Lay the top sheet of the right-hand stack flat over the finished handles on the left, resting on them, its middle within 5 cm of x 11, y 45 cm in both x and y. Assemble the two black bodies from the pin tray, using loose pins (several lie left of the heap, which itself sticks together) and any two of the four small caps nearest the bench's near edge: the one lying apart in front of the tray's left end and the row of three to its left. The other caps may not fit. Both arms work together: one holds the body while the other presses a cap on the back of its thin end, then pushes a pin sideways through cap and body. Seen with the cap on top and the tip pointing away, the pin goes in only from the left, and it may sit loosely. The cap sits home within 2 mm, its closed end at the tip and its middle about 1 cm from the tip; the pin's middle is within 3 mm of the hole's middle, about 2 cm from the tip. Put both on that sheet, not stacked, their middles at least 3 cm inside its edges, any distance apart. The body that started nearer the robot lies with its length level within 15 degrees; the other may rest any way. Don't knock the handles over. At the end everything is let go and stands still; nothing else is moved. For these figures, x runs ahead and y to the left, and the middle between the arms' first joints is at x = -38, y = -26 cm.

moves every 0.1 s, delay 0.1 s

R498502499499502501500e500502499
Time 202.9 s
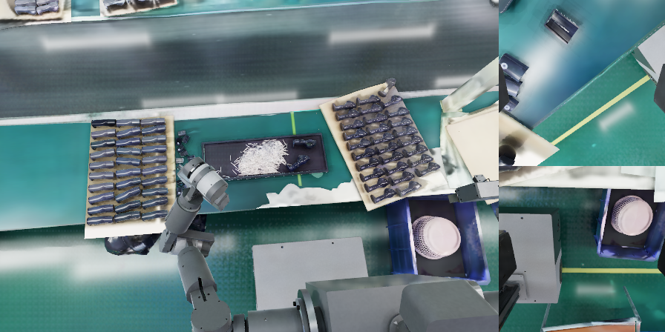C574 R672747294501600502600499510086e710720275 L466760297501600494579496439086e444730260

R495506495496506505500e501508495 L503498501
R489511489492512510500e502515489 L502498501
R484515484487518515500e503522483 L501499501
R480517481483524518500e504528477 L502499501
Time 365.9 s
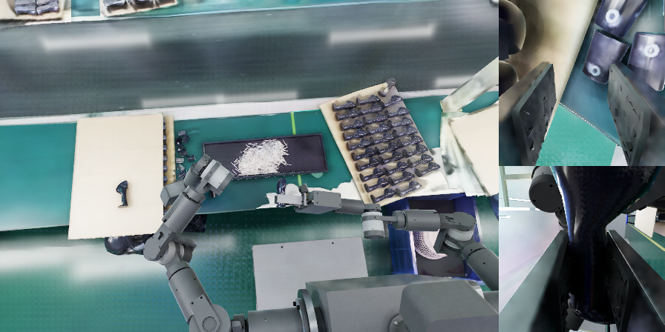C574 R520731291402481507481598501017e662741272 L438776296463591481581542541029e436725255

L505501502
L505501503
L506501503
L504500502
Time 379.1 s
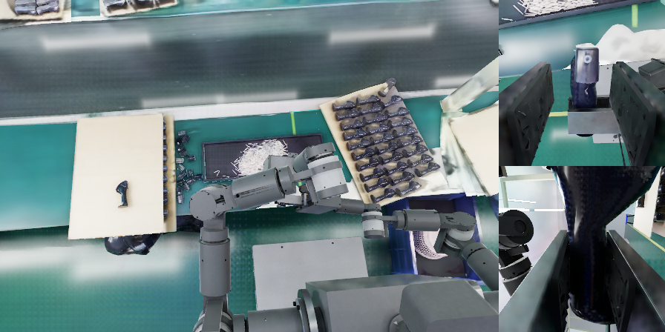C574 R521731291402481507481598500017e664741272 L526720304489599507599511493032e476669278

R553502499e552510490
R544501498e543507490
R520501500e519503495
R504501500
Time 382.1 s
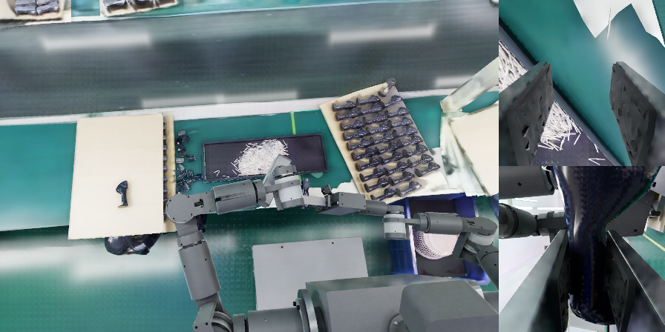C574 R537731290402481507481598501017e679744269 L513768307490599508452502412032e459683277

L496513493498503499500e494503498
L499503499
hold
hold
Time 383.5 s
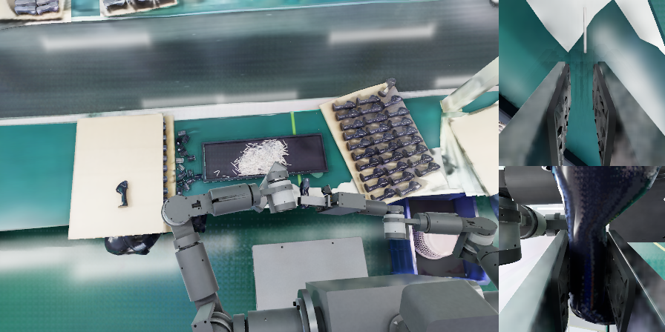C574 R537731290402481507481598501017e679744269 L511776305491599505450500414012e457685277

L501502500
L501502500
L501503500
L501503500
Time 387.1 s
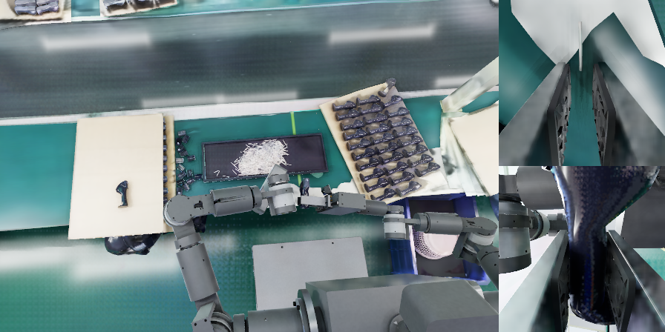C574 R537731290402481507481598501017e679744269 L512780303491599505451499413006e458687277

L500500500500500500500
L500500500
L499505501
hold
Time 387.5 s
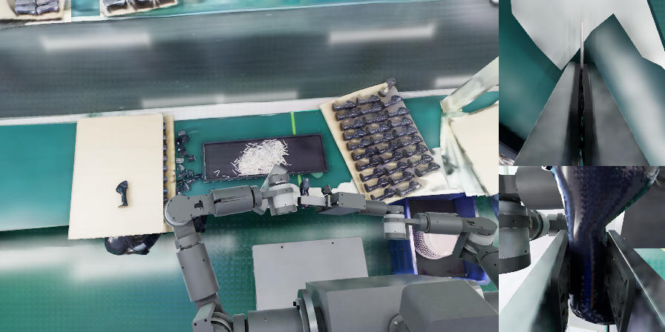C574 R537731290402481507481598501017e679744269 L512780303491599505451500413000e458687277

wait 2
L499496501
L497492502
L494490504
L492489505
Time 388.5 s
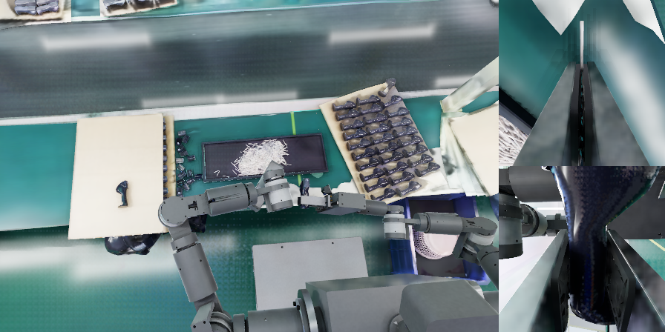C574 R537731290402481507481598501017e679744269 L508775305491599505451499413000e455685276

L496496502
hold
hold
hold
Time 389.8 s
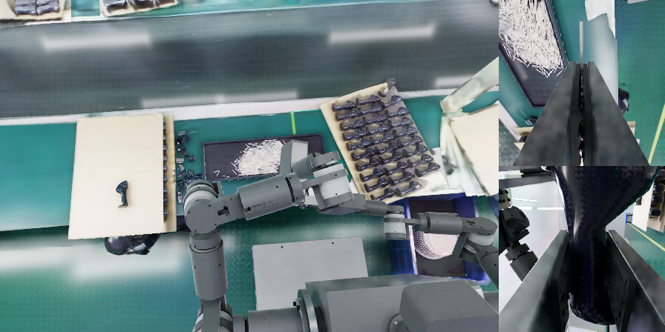C574 R537731290402481507481598501017e679744269 L520723303477597508491506401000e476652271

hold
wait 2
R489500501e489499503
R465501503e466495509
R448499502e449490511
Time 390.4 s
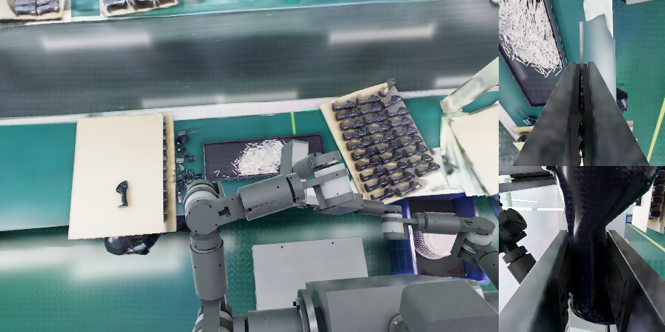C574 R533732291402481507481598500017e675744269 L520723303477597508491506401000e477652270

R456496499e457490507
R480496499e480495503
R496498500
hold
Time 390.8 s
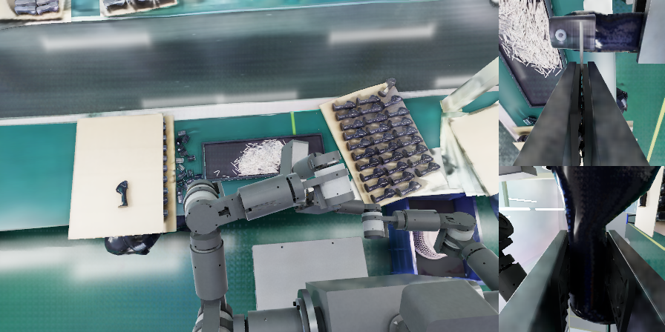C574 R520731291402481507481598500017e662741272 L520723303477597508491506401000e476652270

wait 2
L493501501500503500500e493501500
L480503503500509502500e481503500
L478504503500510502500e479504500
L489502501500505501500e489502500
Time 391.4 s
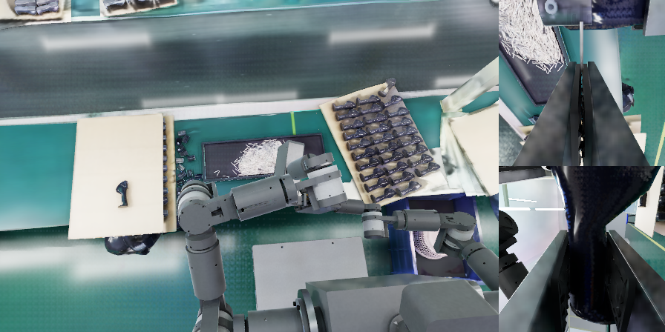C574 R520731291402481507481598500017e662741272 L515724303476597510483506402000e473652270

L497500500
hold
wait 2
L501504501e500502501
L503511501e501505503
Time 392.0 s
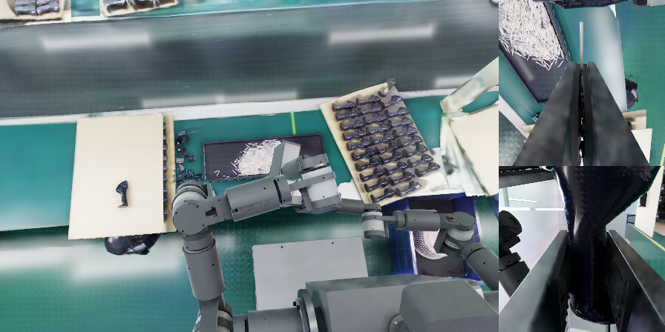C574 R520731291402481507481598500017e662741272 L513724303476596510481505402000e470653270

L503512500e501506503
L502507500e501503502
hold
hold
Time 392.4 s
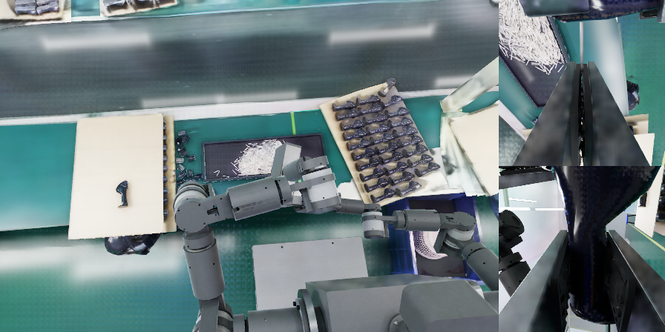C574 R520731291402481507481598500017e662741272 L514727304476596510480505402000e471655271

hold
hold
L500500501
L501501501
L501502501
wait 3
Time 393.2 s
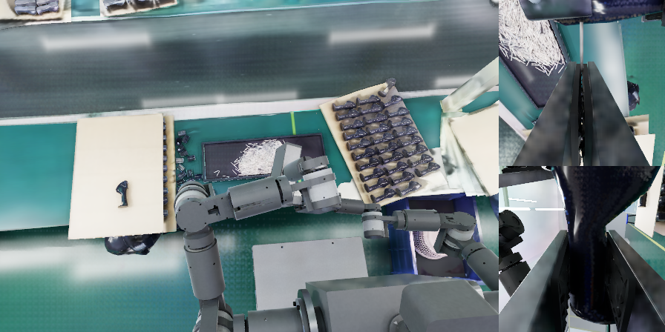C574 R520731291402481507481598500017e662741272 L514728304476596510480505402000e471655271

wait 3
L500501500
L501501500
L502500500
L503500500
L502501500
L502501500
L502501500
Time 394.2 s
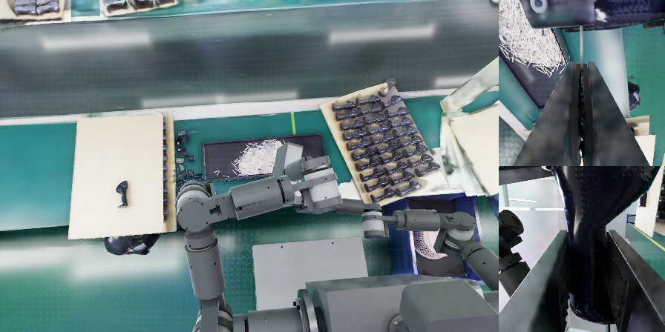C574 R520731291402481507481598500017e662741272 L515728304476596510480505402000e472655272

L502501500
L502500500
hold
hold
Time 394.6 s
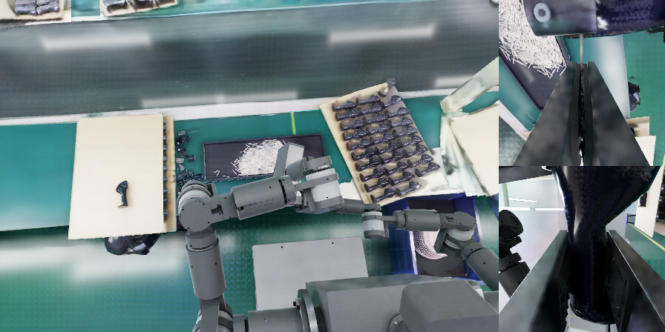C574 R520731291402481507481598500017e662741272 L516728304476596510480505402000e473655272

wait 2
L502500499500496499500
L503500498501493499500
L503500497501493499500
L502500498500496500500
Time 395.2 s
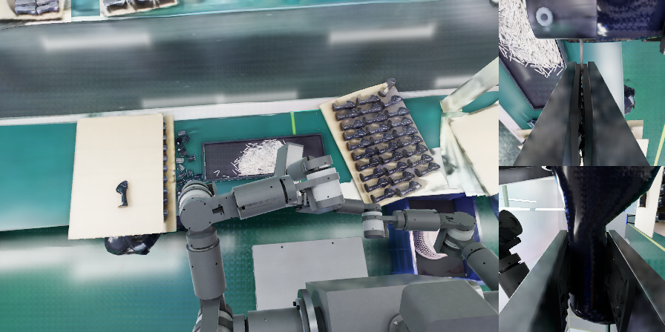C574 R520731291402481507481598500017e662741272 L517729304476597509487506401000e473655272

L502501499
L503501500500499500500
L503500500
L502500499
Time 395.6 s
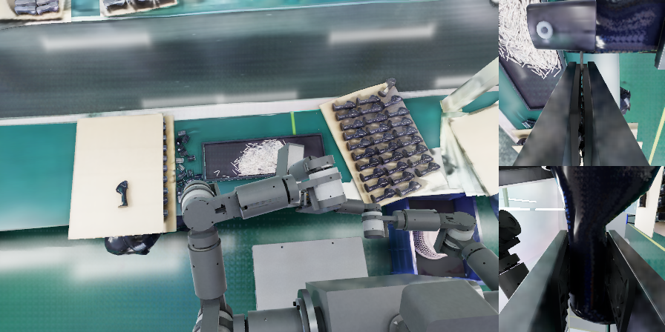C574 R520731291402481507481598500017e662741272 L518729303476597509489506401000e474655272

L502500499500499500500
L502500500
L503500500
L503500499
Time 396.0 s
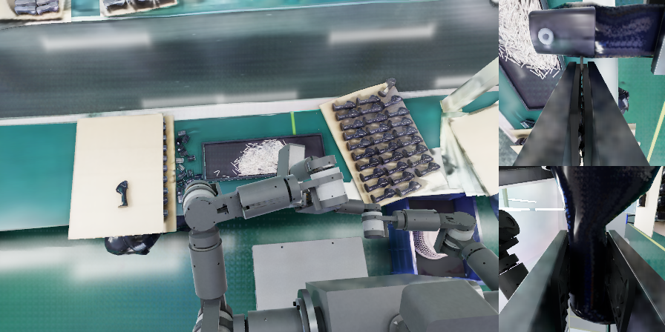C574 R520731291402481507481598500017e662741272 L518729303476597508491506401000e475655272

L502501499
L502501500
L503500500
L503500500
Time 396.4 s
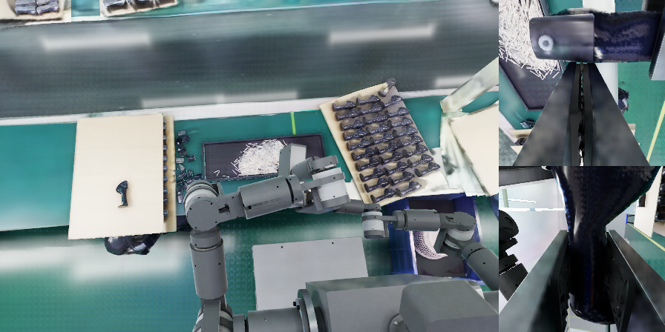C574 R520731291402481507481598500017e662741272 L519729303475596508491506401000e476655272

L503500500
hold
hold
hold
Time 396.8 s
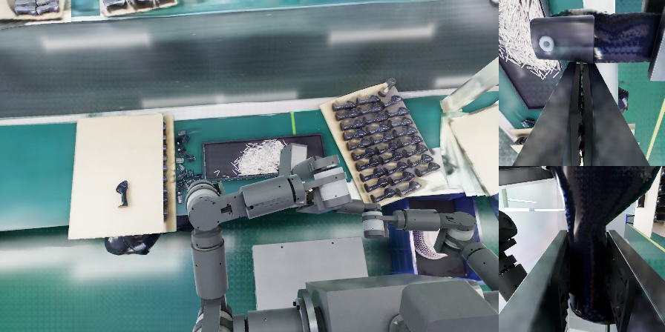C574 R520732291402481507481598500017e662741272 L519729303475596508491506401000e477655272

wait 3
L500500500500500500514
L500500500500500500510
hold
hold
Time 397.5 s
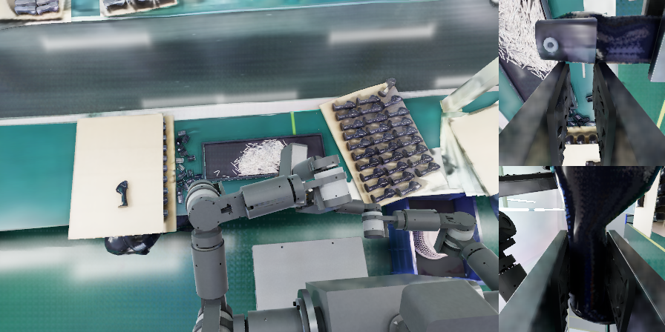C574 R520732291402482507481598500017e662741272 L520729303475596508491506401011e477655272

hold
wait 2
L498496499500500500506
L497491499500500500506
L498487499500500500540
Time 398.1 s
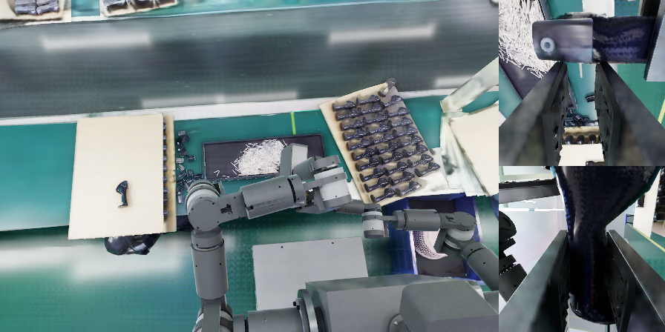C574 R520732291402481507481598500017e662741272 L520728303475597508491506401015e477654272

L500486499500500500540
L501486499500500500517
L501492500
L500498500
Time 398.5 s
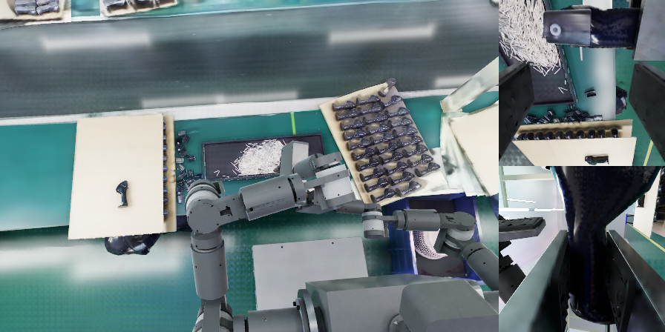C574 R520732291402481507481598500017e662741272 L520723303476597508491506401055e477652271

hold
hold
L500500500500500500460
L500500500500500500460
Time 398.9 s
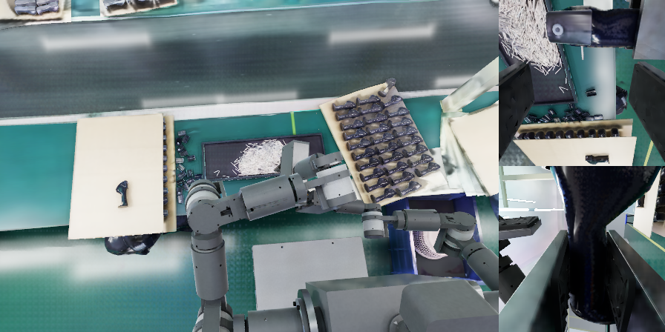C574 R520732291402481507481598500017e662741272 L520723303476597508491506401045e477652270

L500500500500500500466
L500500500500500500480
hold
hold
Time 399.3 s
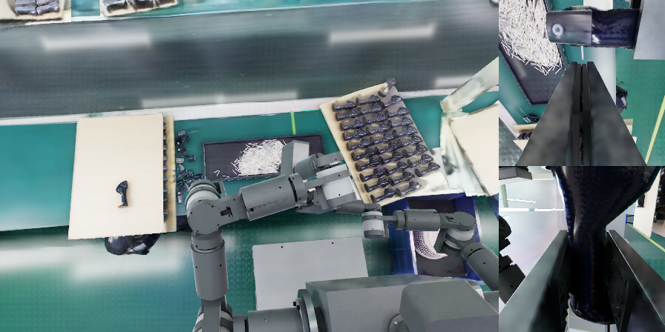C574 R520732291402481507481598500017e662741272 L520723303476597508491506401000e478652270

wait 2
L495504502501500504500
L490507503502501507500
L493505502501501505500
L495505502501500504500
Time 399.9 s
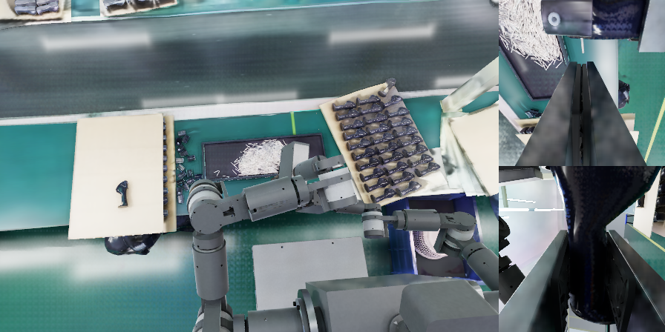C574 R520732291402481507481598500017e662741272 L518724303471595510490507401000e479652270

L493507503501500505500
L495508502500500504500
L498509501
L499509501
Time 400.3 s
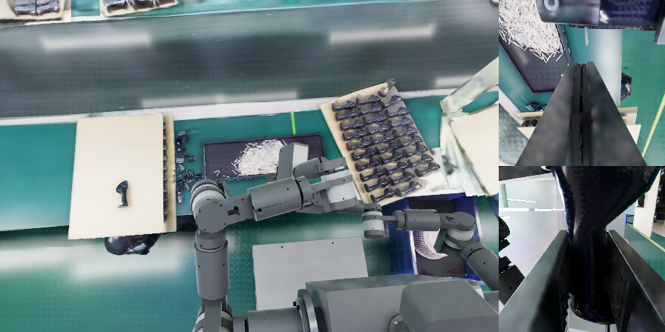C574 R520732291402481507481598500017e662741272 L516727304466593511489507401000e481653271

L499509501
L499505501
L500502500
L503501500
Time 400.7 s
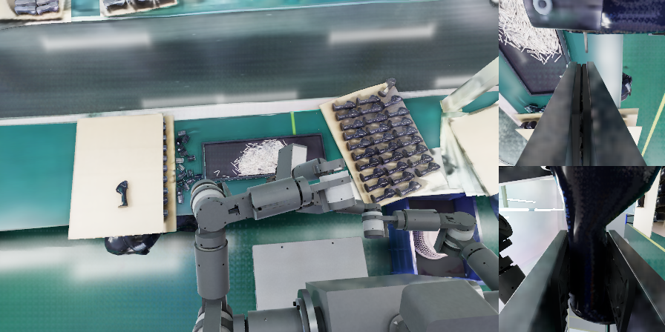C574 R520732291402481507481598500017e662741272 L515729304465593510489507401000e481654272

L505501500
L506500499
L507500499
L506500499
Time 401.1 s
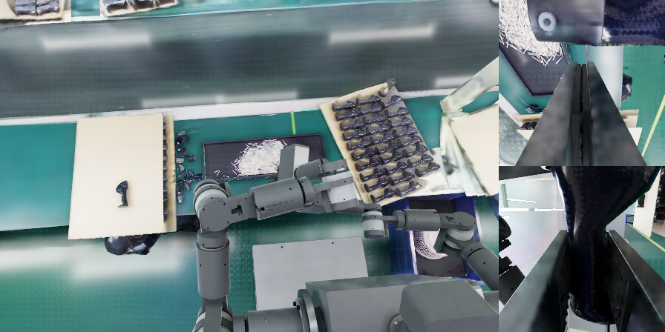C574 R520732291402481507481598500017e662741272 L517729304465593511489507401000e482654272

L504498500
L503498500
L503498499
L502498499
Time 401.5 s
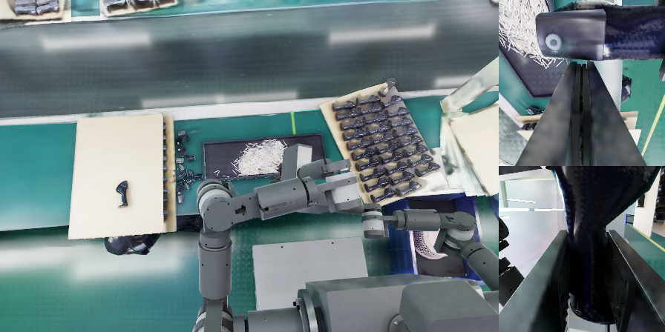C574 R520732291402481507481598500017e662741272 L519729304465593511490507401000e484654272

L502499500
L503499500
L503498499
L502498500
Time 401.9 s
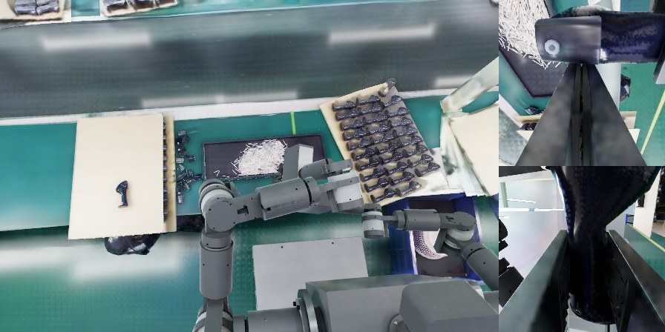C574 R520732291402481507481598500017e662741272 L520729304465593510490507401000e485654272

hold
L498499500
L496497500
L497492500
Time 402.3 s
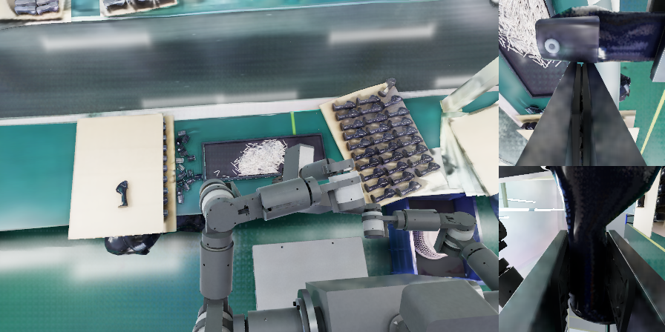C574 R520732291402481507481598500017e662741272 L520728304465593510490507401000e485654271

L499488499
L501486499
L501486499
L501491499
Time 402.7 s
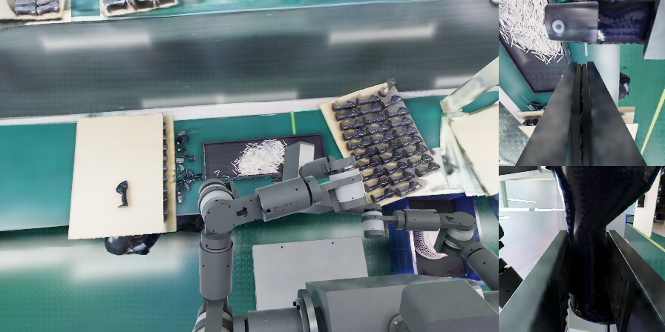C574 R520732291402481507481598500017e662741272 L519724303465593510490507401000e485652270

L500496500
hold
hold
hold
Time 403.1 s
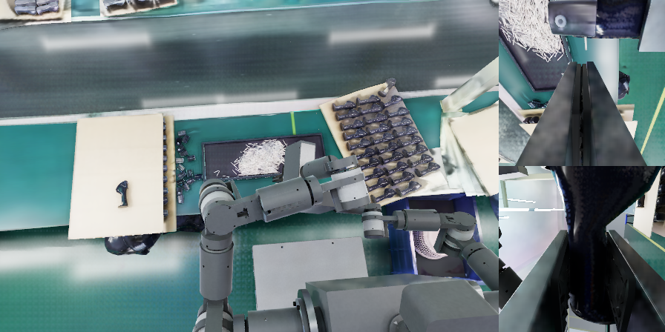C574 R520732291402481507481598500017e662741272 L520722303465593510490507401000e485651270

L497503500
L495505501
L495505501
L495504501
L496504501
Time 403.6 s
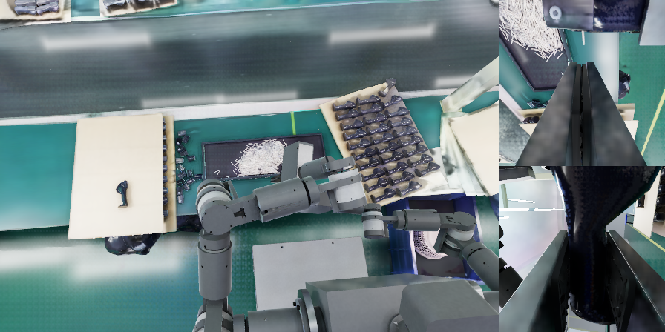C574 R520732291402481507481598500017e662741272 L518723303465593510489507401000e483651270

L497505501
L498505501
L498504500
L498503500
